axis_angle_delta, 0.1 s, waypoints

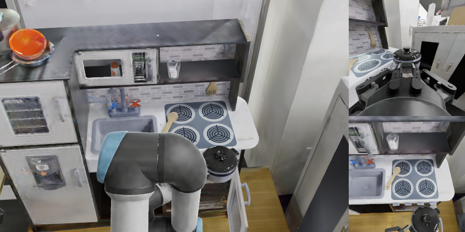R 513 -96 313, 56 -79 -25, -82 -57 0, 30. Camera -264 58 1354, 71 -6 -70, -7 -100 1

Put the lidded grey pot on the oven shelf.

position: 0.5 0.3 -8.0; rotation: 0.02 -0.01 1.00 3.9; gripper: 0.0
